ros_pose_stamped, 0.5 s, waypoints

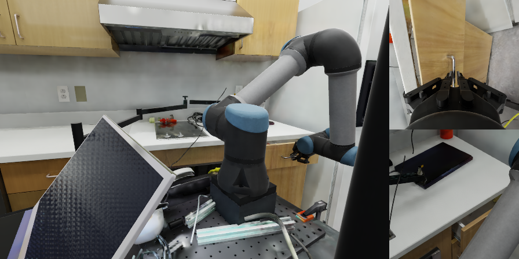R 242 -606 94, 73 -18 -66, -65 15 -75, 13. Camera -387 362 503, 86 -45 -24, -46 -89 0
pose: {position: {x: 0.2424, y: -0.6063, z: 0.0937}, orientation: {x: -0.567, y: 0.715, z: -0.325, w: 0.251}}
gripper: {position: 0.0133}

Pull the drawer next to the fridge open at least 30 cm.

pose: {position: {x: 0.0969, y: -0.5709, z: 0.0924}, orientation: {x: -0.570, y: 0.719, z: -0.314, w: 0.245}}
gripper: {position: 0.0131}
